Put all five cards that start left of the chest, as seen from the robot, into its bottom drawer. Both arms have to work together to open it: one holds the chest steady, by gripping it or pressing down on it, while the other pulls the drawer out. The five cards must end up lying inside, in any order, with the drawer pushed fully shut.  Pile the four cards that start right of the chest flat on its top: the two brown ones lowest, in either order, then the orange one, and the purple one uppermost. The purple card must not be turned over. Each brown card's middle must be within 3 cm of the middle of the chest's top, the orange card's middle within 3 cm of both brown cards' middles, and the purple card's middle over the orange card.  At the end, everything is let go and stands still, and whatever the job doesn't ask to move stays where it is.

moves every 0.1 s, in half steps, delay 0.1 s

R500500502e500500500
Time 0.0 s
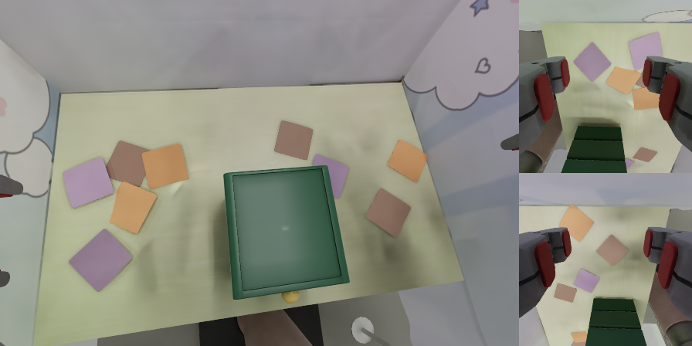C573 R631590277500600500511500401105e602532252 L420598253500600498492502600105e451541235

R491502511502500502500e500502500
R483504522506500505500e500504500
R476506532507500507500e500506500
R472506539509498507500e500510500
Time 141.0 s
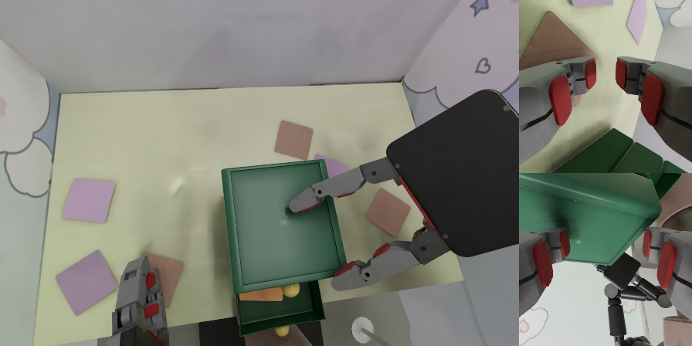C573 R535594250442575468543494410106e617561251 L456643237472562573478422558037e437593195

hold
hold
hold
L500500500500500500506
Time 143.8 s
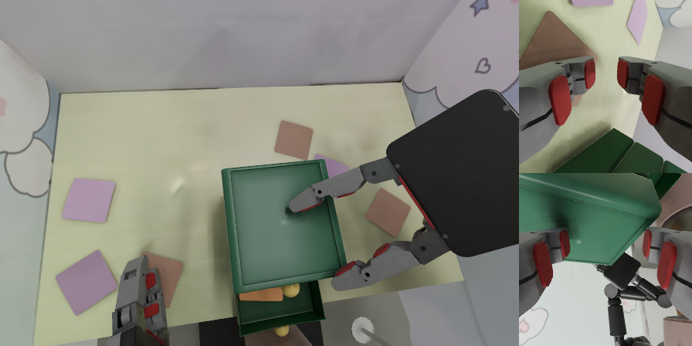C573 R535594250442575468543494410106e617561251 L456643237472562573478422558034e437593195

L500500500500500500508
hold
hold
hold
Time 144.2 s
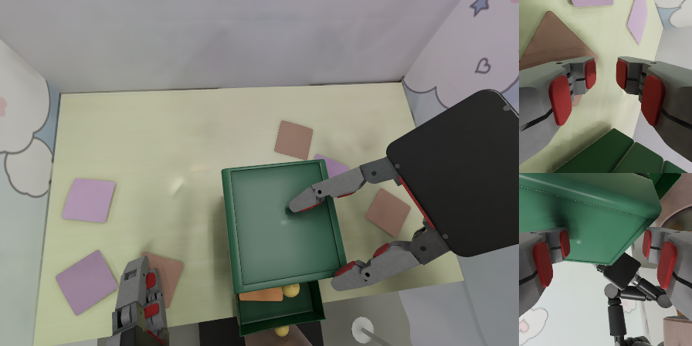C573 R535594250442575468543494410106e617561251 L456643237472562573478422558034e437593195

L500500500500500500507
hold
hold
L500500500500500500506
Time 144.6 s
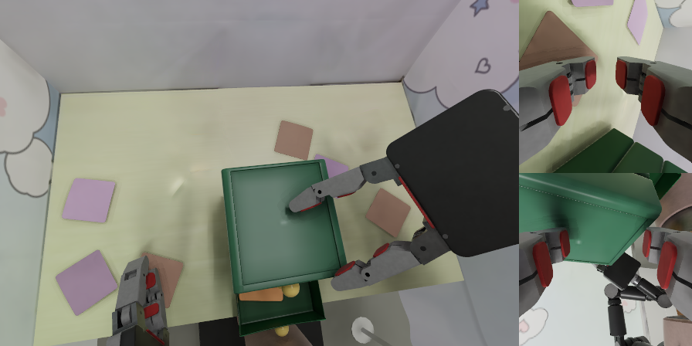C573 R535594250442575468543494410106e617561251 L456643237472562573478422558036e437593195

L500500500500500500505
hold
hold
L500500500500500500508
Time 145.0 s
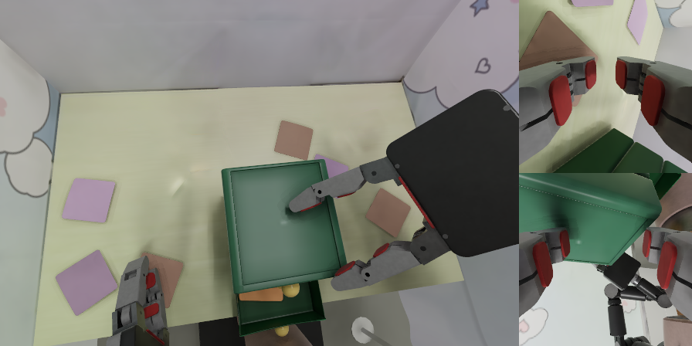C573 R535594250442575468543494410106e617561251 L456643237472562573478422558037e437593195

hold
hold
hold
L500500500500500500506
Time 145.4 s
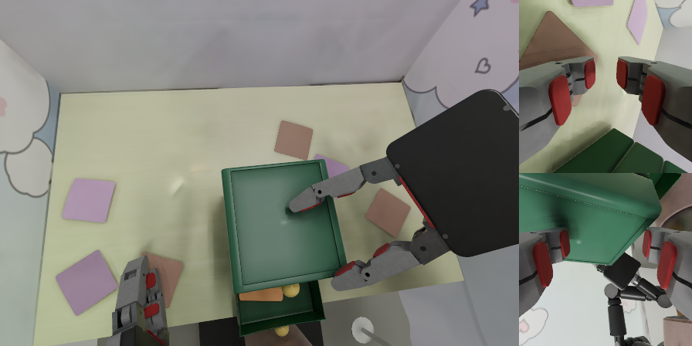C573 R535594250442575468543494410106e617561251 L456643237472562573478422558039e437593195

hold
hold
L500500500500500500505
L500500500500500500506
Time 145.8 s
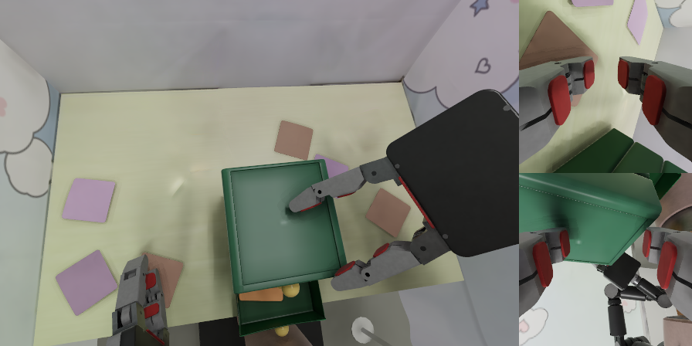C573 R535594250442575468543494410106e617561251 L456643237472562573478422558040e437593195

L500512500
L500524498
L498522500500500500507
L498516500
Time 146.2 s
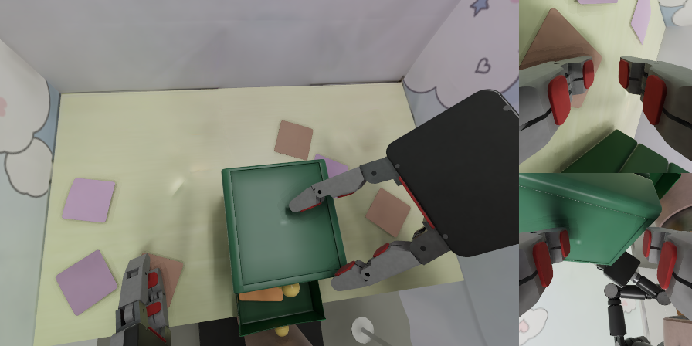C573 R535594250442575468543494410106e617561251 L456646237472562573478422558041e436593195

L500512500
L500510500
L500506500
L500504500
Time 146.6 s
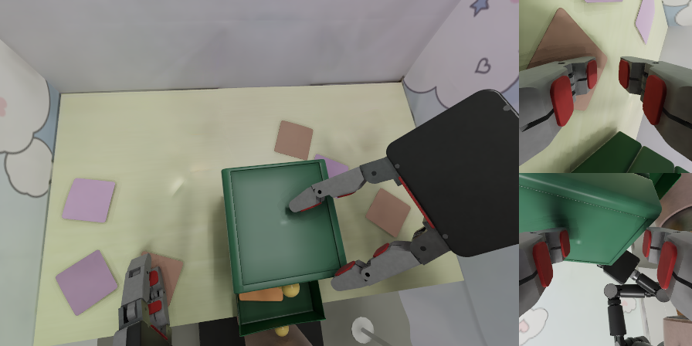C573 R535594250442575468543494410106e617561251 L456648237472562573478421558037e436593194

L513502491
L526500485
L541502476502502500500
L552500469502504500500e541508458
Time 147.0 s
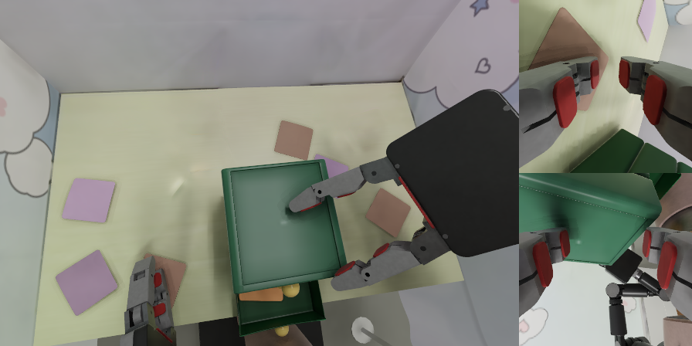C573 R535594250442575468543494410106e617561251 L460649235472561574479421558037e439594192

L556500464e543506456
L558500464500504500500
L560500464
L560502466498504498500
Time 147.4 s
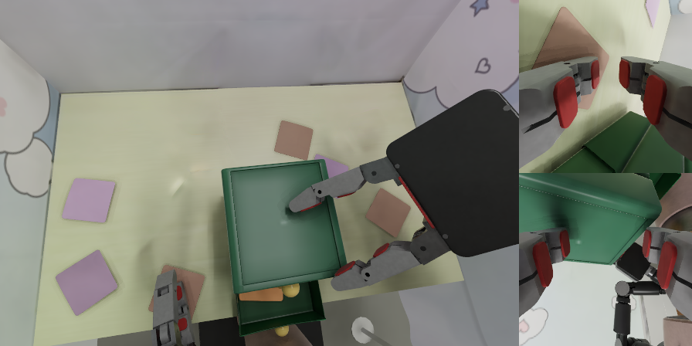C573 R535594250442575468543494410106e617561251 L472649228474561575481421558038e449594184

L557500472
L551500475
L540500484498502500500
L527500489
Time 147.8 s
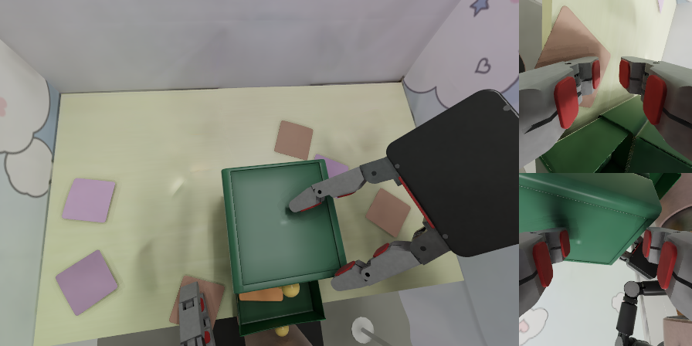C573 R535594250442575468543494410106e617561251 L483649222476562575482421559038e458593178

L515500494
L504500498
hold
hold
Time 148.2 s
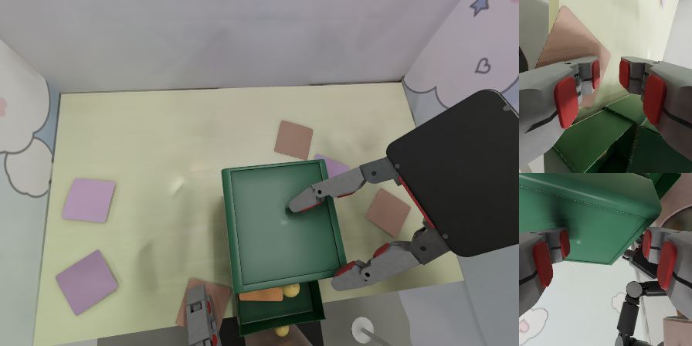C573 R535594250442575468543494410106e617561251 L486649221476562575482422560038e460592177

L501500494
L503500488
L506502483
L506502481
L504500482
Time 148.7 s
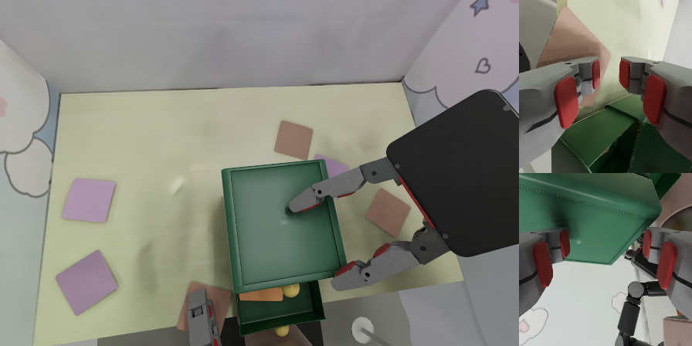C573 R535594250442575468543494410106e617561251 L486649219476562575483422560037e461592175

L504500486
L503498492
L500496498
L500484500
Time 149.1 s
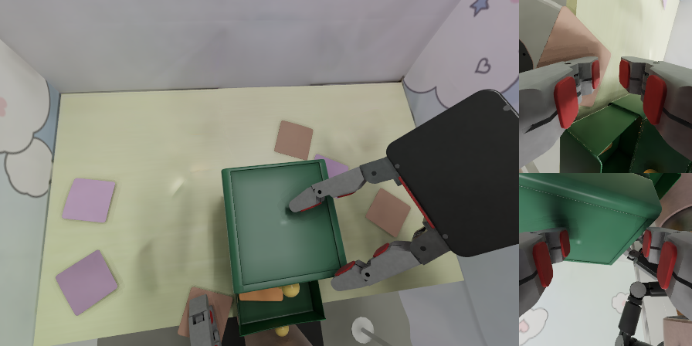C573 R535594250442575468543494410106e617561251 L487649216476562574483422560038e462592173

L500472500
L505478490496516502505
L510484483494532503505
L518492466483542504500
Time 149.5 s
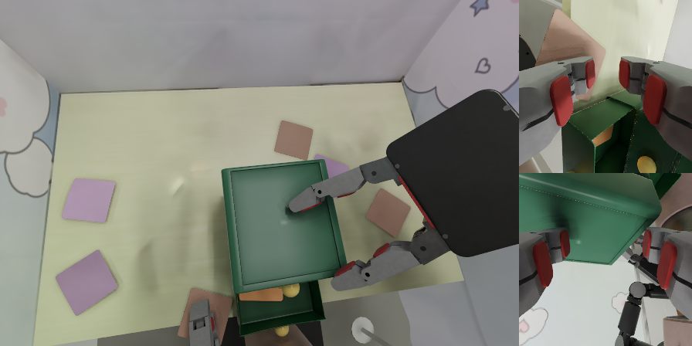C573 R535594250442575468543494410106e617561251 L488645214482564575488423563040e461592173

L526500450473546505500e464510514
L524506444471550509500e470506517
L521508440470554513507
L513508451484556520500
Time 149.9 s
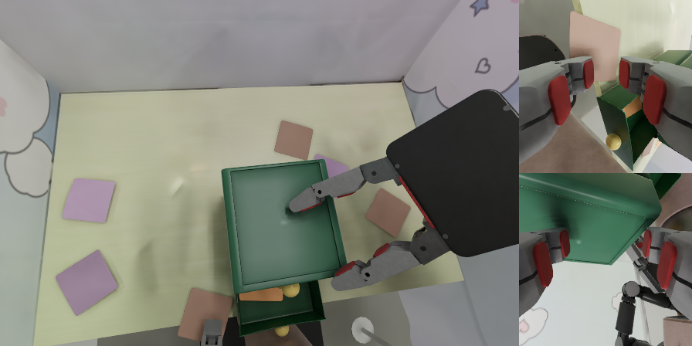C573 R535594250442575468543494410106e617561251 L493645203504578563518437576040e455594177

L507510458493558525500
L501512468505558527506
L497512475513558526505e517486526
L494514479517558526500e523484525
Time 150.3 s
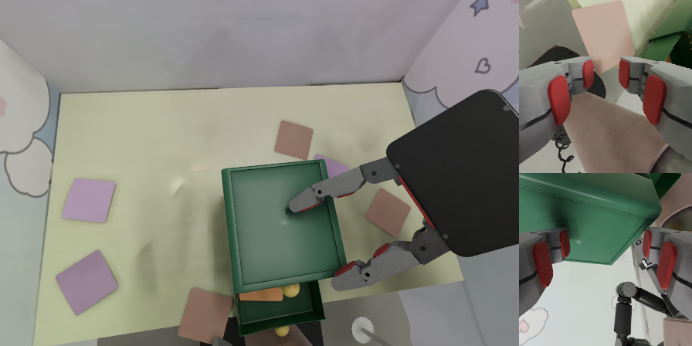C573 R535594250442575468543494410106e617561251 L494647195514581557561447559038e453593181

L496514483523556525500
L494518485531544511508
L491522487534532500500
L493520493528508483500e494504461
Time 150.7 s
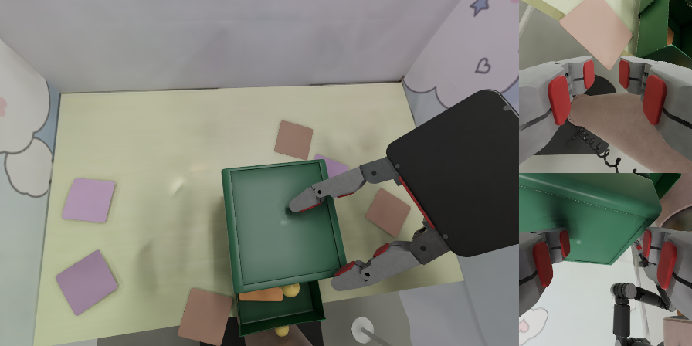C573 R535594250442575468543494410106e617561251 L493651192526571565584449521037e455592182

L496514498520490468500e493504453
L502508504516482462507
L501506506511476457500
L501502508505476452500
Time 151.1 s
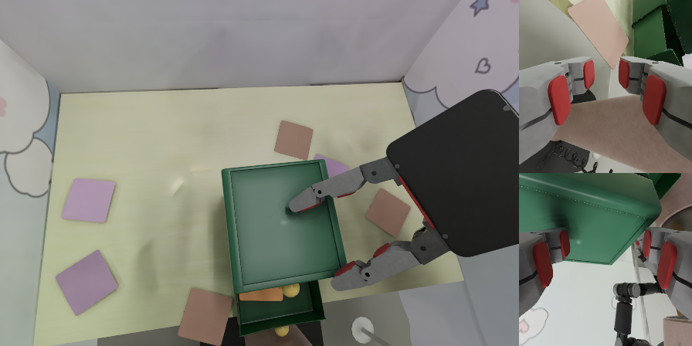C573 R535594250442575468543494410106e617561251 L492654192536552577566428519036e451593172

L501500506502476448505
L501500506499480450505
L503498506497482453500
L501498506498486466500
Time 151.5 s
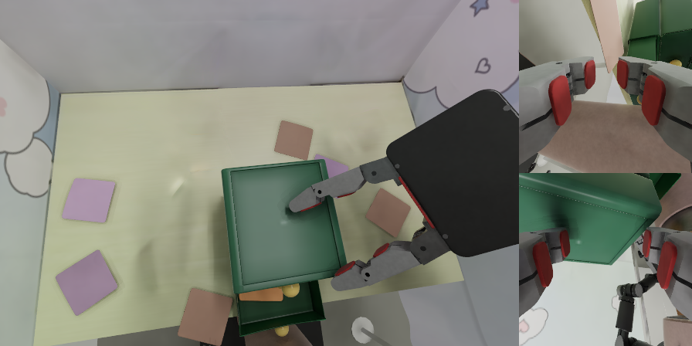C573 R535594250442575468543494410106e617561251 L493654193539537584530408527033e446594163

L502498502499492476508
L502500500499496488500
hold
hold
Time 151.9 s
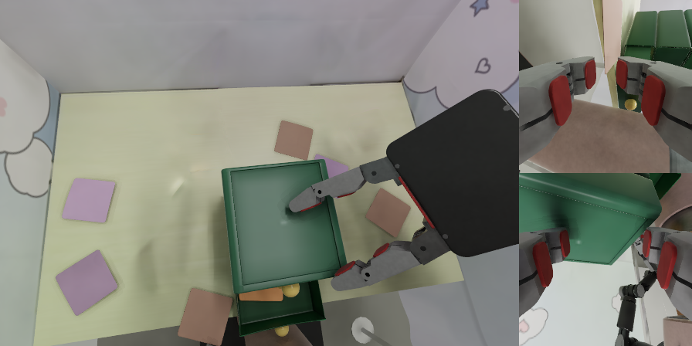C573 R535594250442575468543494410106e617561251 L493654194540532586514405529033e444594158

L500500500500500500508
hold
hold
L500500500500500500505
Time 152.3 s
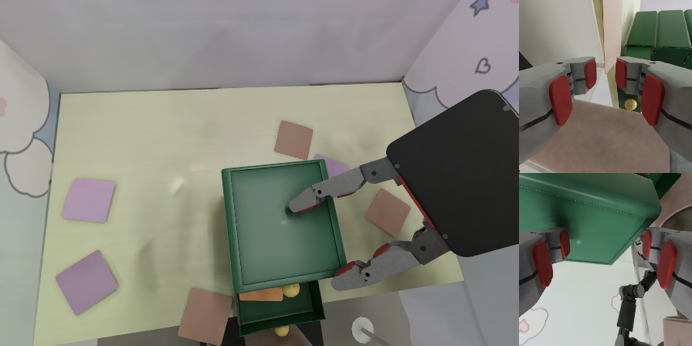C573 R535594250442575468543494410106e617561251 L493654194540532586514405529035e444594158

L500498500500500500506
hold
hold
L500500500500500500508
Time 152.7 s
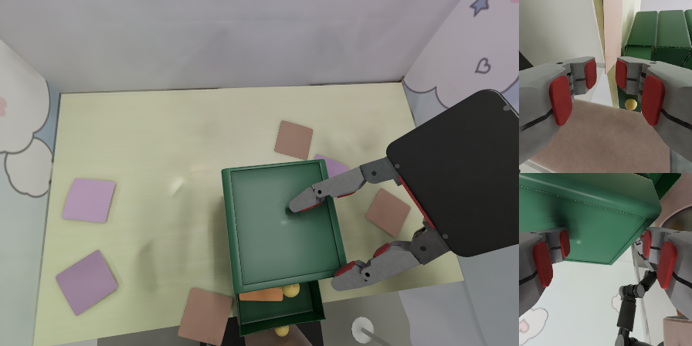C573 R535594250442575468543494410106e617561251 L493654194540532586514405529037e444594158

hold
hold
hold
L500500500500500500508
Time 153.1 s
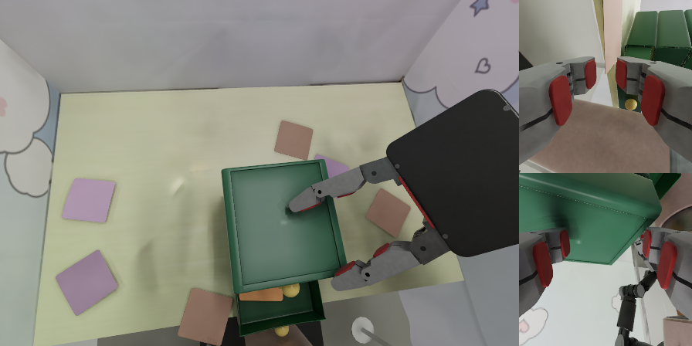C573 R535594250442575468543494410106e617561251 L493654194540532586514405529037e444594158

hold
hold
L498500500500500500505
L500500500500500500505
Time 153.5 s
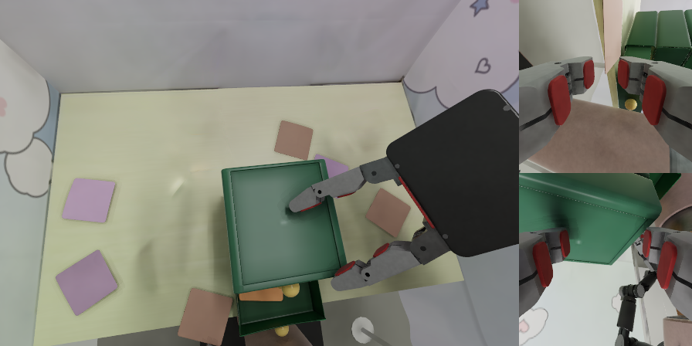C573 R535594250442575468543494410106e617561251 L493654194540532586514405529040e444594158

hold
hold
L500500500500500500508
hold
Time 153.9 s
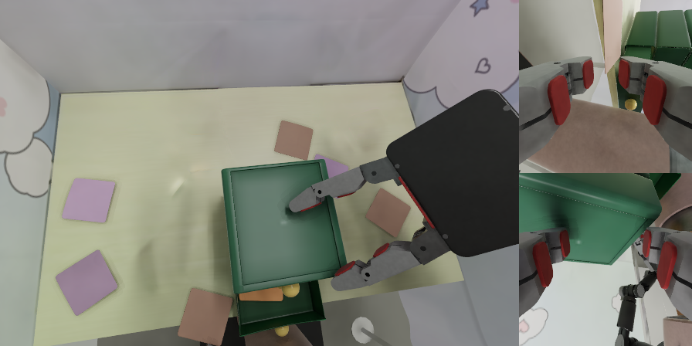C573 R535594250442575468543494410106e617561251 L493654194540532586514405529041e444594158

hold
hold
L500500500500500500507
hold
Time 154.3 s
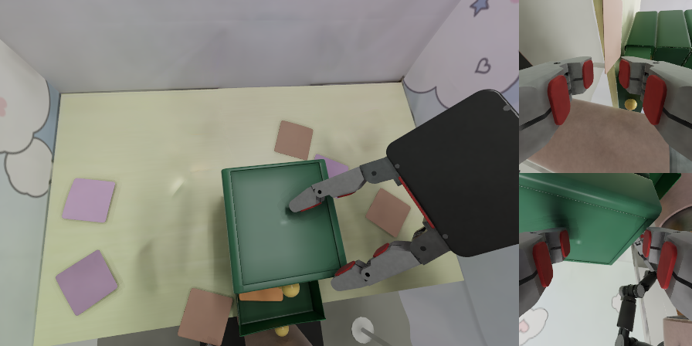C573 R535594250442575468543494410106e617561251 L493654194540532586514405529040e444594158

hold
L500500500500500500506
L500500500500500500505
hold
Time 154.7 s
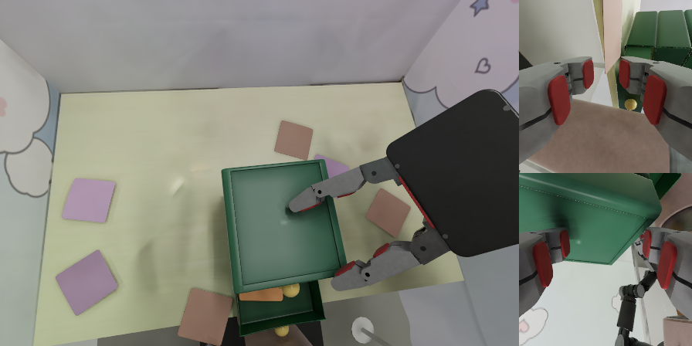C573 R535594250442575468543494410106e617561251 L493654194540532586514405529039e444594158

hold
L500500500500500500508
hold
hold
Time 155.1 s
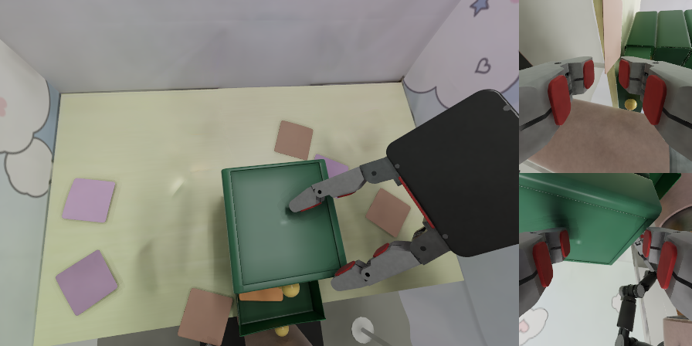C573 R535594250442575468543494410106e617561251 L493654194540532586514405529037e444594158

hold
L500500500500500500507
hold
hold
